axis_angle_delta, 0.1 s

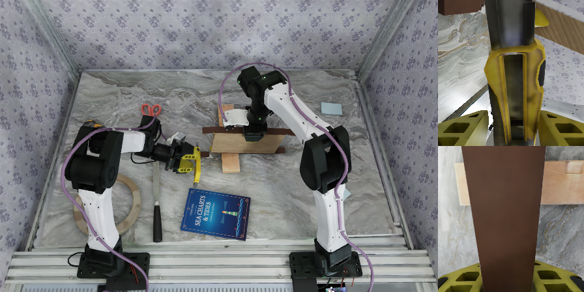R 377 -97 126, 0 13 -99, 100 5 0, 22. L 309 79 69, -14 -95 -28, 35 -31 88, 36. Camera -144 3 971, 49 0 -87, 0 -100 0

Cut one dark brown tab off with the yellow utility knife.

right position: -0.1 -0.1 -0.3; rotation: -0.59 0.68 0.44 1.0; gripper: 0.0
left position: 4.0 2.5 2.4; rotation: 0.78 -0.54 0.31 10.1; gripper: 0.0
